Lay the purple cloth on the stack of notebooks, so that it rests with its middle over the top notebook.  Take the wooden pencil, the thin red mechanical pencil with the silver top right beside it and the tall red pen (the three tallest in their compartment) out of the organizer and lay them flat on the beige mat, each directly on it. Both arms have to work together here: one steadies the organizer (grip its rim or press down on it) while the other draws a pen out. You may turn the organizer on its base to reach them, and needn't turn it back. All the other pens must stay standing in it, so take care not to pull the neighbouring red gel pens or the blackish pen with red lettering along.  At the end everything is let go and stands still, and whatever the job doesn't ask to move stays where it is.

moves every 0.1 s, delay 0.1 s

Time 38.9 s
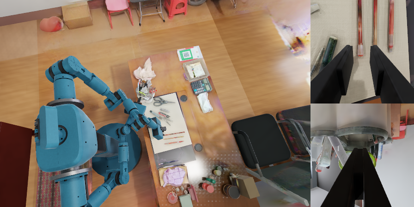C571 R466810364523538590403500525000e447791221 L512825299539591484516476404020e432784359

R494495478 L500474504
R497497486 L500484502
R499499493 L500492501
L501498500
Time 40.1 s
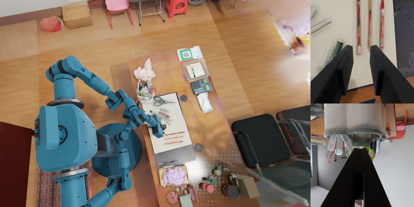C571 R465808356523538590403500525000e450793213 L512815300540590484517476404020e434781358

hold
hold
hold
hold
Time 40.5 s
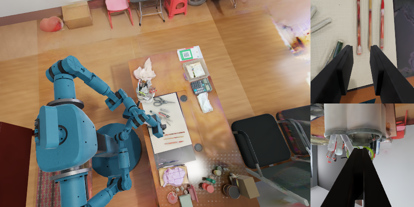C571 R465808356523538590403500525000e450793213 L512815300540590484517476404020e434781358

done
